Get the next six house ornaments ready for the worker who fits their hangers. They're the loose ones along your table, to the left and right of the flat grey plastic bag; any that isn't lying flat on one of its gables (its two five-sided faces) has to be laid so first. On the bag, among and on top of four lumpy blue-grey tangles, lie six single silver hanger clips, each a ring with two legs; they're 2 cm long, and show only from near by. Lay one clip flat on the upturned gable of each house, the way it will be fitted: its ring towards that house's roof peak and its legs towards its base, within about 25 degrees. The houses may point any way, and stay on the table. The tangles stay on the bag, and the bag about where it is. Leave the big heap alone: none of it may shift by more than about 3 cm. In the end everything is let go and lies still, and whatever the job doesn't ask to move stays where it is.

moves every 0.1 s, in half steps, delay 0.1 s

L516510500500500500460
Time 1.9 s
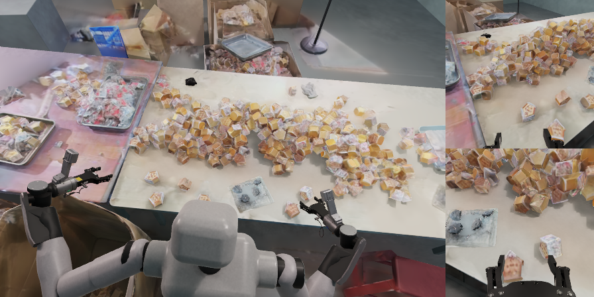C556 R612776362474558577595501531070e583760249 L375747380547559566584494446071e380725265

L535520501500500502460
L554530499499502504460
L564534500498502508461e506494475
L566538500496502507472e504490476
L567544494494504509489
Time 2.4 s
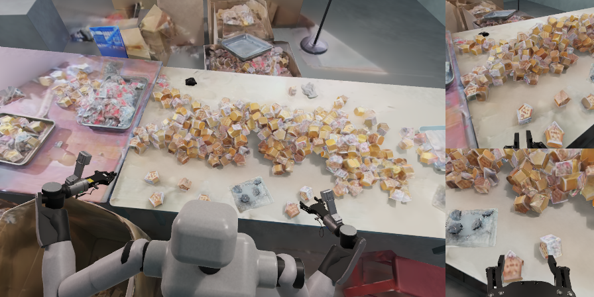C556 R612776362474558577595501531070e583760249 L387754381544562565584497446000e382727261

L567542496496502509500
L568540499496502507500
L568538499496502507500
L568538501496502507500
L570538499496504507500
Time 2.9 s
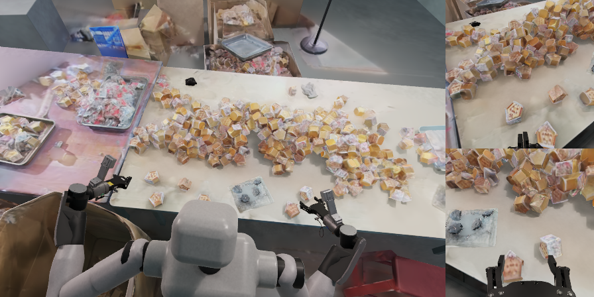C556 R612776362474558577595501531070e583760249 L401763381540567563584501445000e383728259

L568538499496504507500
L568536501498502508500
L568536501498502508500
L568538499496504507500
L568538499496504507500
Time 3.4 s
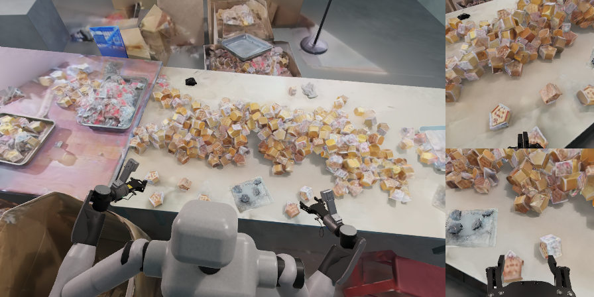C556 R612776362474558577595501531070e583760249 L418774381535572560583506444000e384731261

L568536501496504507500
L568536501496504507500
L568536501498504508500
L570536501498504508500
L570538501496502507500
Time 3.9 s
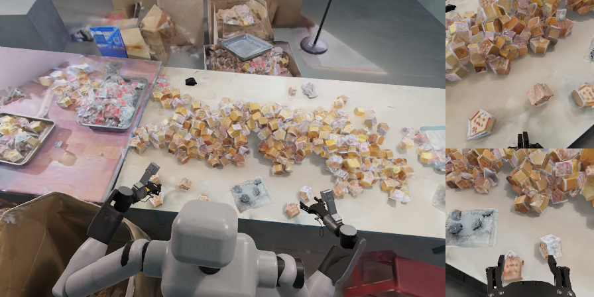C556 R612776362474558577595501531070e583760249 L434784382530576557581511443000e384735268

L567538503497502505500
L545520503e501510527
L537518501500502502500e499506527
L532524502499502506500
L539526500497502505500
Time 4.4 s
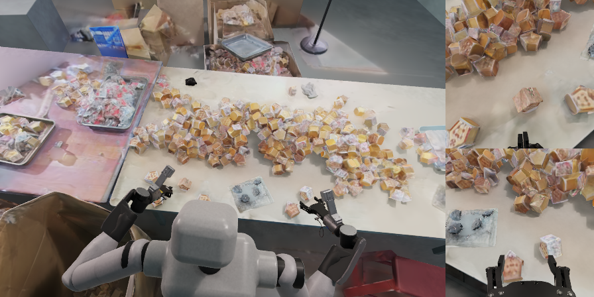C556 R612776362474558577595501531070e583760249 L444791382528579555580513442000e386740275

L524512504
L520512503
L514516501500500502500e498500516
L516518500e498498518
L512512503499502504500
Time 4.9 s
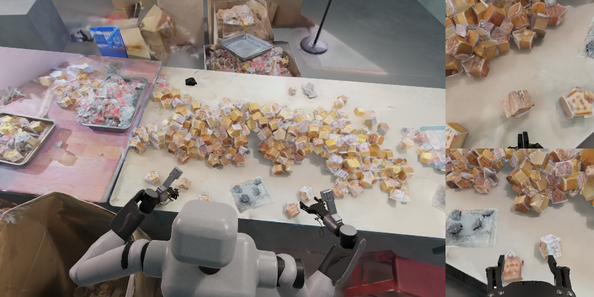C556 R612776362474558577595501531070e583760249 L450795382526580554580514441000e388743279

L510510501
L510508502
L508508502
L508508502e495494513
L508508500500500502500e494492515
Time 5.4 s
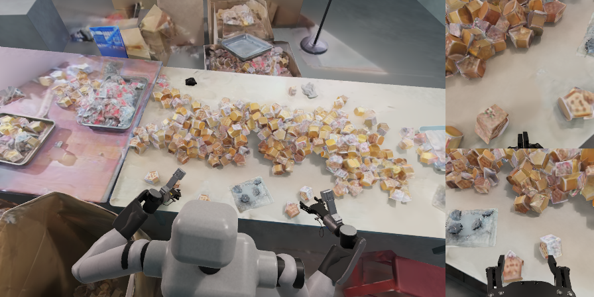C556 R612776362474558577595501531070e583760249 L452798382526581553579514440000e388744281

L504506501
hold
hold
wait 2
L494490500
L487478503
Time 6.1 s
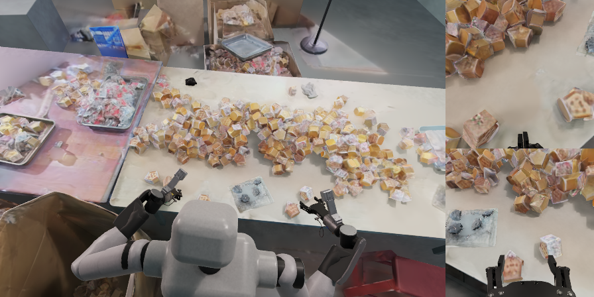C556 R612776362474558577595501531070e583760249 L453798382525581553579515440000e387742284

L468476504493500504500
L457484506486500507500
L455484513488500507500e474458539
L470488511492500506500e475460533
L475500508494500507500
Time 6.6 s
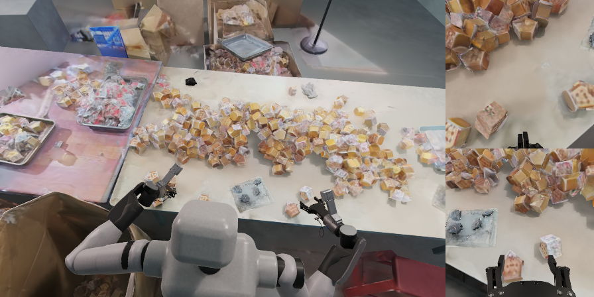C556 R612776362474558577595501531070e583760249 L445795383522586546578512439000e384738287

L483510504493500504500
L483512504491500504500
L486508505493500502500e488472524
L488506505495500503500e484468521
L484506504497500505500
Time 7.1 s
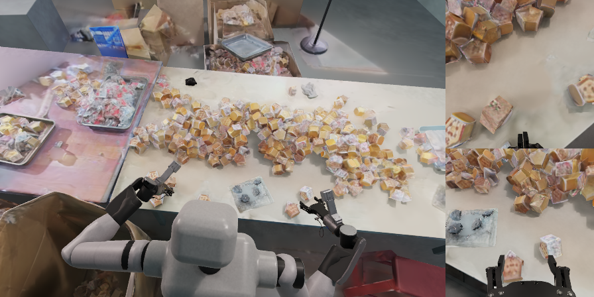C556 R612776362474558577595501531070e583760249 L442797383519590540578510438000e381733292

L489506503
L489506501495500503500
L491506502e492476516
L495502503e491478512
L493500502
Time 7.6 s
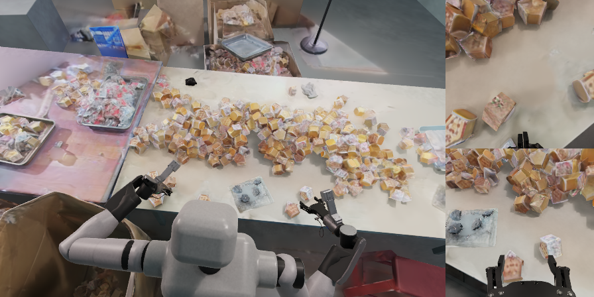C556 R612776362474558577595501531070e583760249 L439798384517591537578510438000e380729295

hold
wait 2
L500520502
L500542502
L501554504
L499552510
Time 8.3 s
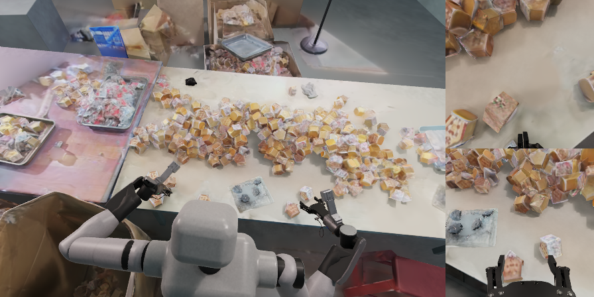C556 R612776362474558577595501531070e583760249 L438803385517591538578511438000e380729296

L498536516e506504518
L498524518e503498519
L491500529
L491484535
L493472535
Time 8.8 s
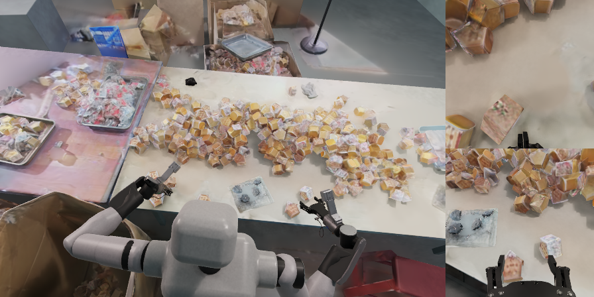C556 R612776362474558577595501531070e583760249 L437809390517591537578511438000e382731300

L495470530
L494470532
L493470535
L491476543e504484532
L489482551e507484539
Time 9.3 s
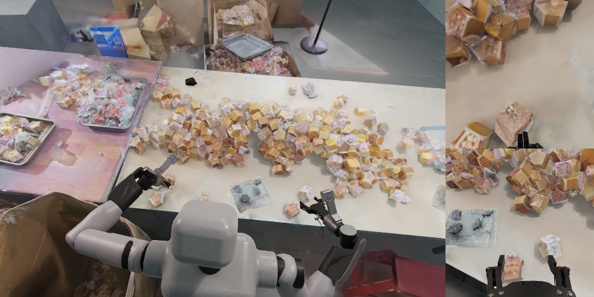C556 R612776362474558577595501531070e583760249 L436803397517591537578510438000e383730305

L489488534
L494492533
L496498532
L493498535
L497498522
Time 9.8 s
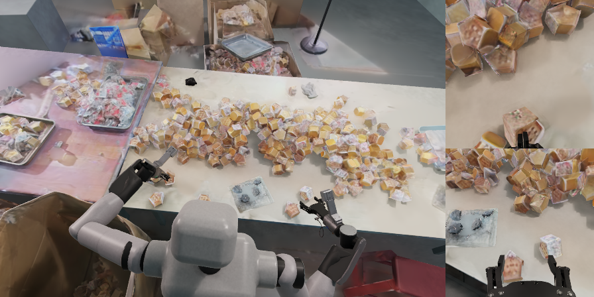C556 R612776362474558577595501531070e583760249 L433801407517591537578511438000e385728312

L496486526
L495474536e505480528
L495478530e503482521
L497488514
hold
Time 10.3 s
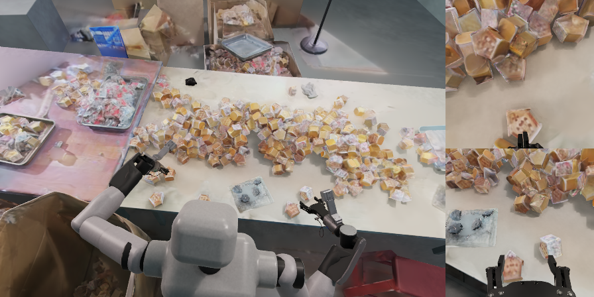C556 R612776362474558577595501531070e583760249 L432798412517591537578511438000e386726316

hold
hold
L511500497500502500532
L524502494500502500532
L540502488499512506525
L548502483499522510506
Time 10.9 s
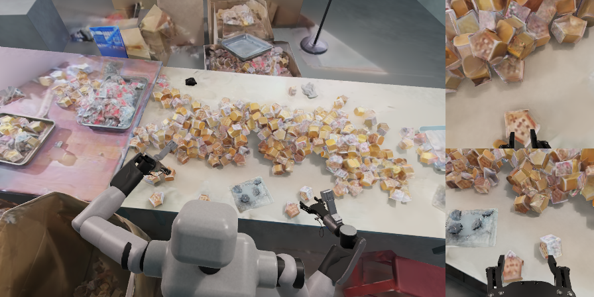C556 R612776362474558577595501531070e583760249 L435798411516592536576512436031e386726317

L556500483501530513500
L558500482499534512500
L565500481499536514500
L564500483500538515500
L567500480499538514500
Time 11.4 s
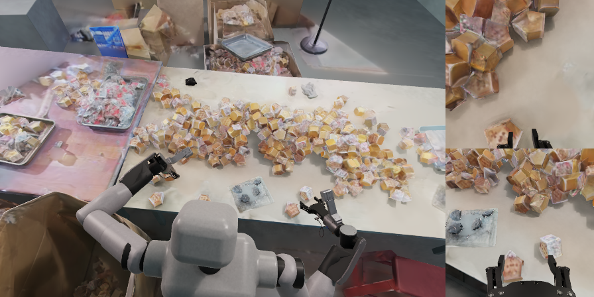C556 R612776362474558577595501531070e583760249 L447799407514594532555519419031e389724323

L565500481499538514500
L566500484500540515500
L567500482500540515500
L565500479499540514500
L565500481497540512500
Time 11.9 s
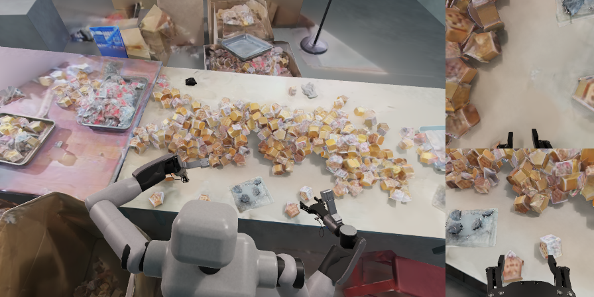C556 R612776362474558577595501531070e583760249 L464800402512596526518523404031e396719333

L564502483497538512500
L562502485499538512500
L563502481499540512500
L561504480497540512500
L562504483497538512500
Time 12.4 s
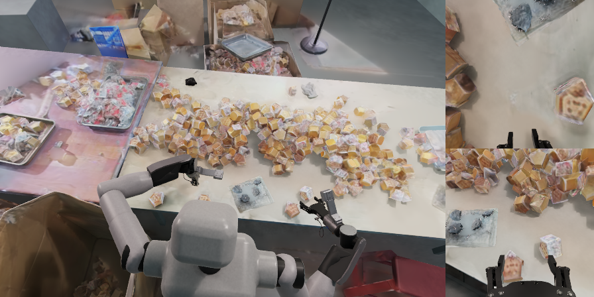C556 R612776362474558577595501531070e583760249 L479801397509598519481521404031e406715342

L562504485498538510500
L562504483498540510500
L560506482498540510500
L562506483496540509500
L560506482496538509500
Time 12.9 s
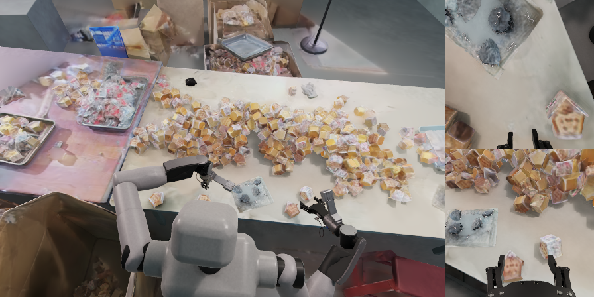C556 R612776362474558577595501531070e583760249 L492802393507599514451516414031e417712349

L560506482498538508500
L560508482496540507500
L560508482496540507500
L562508483496540507500
L561510480494540507500e575484513
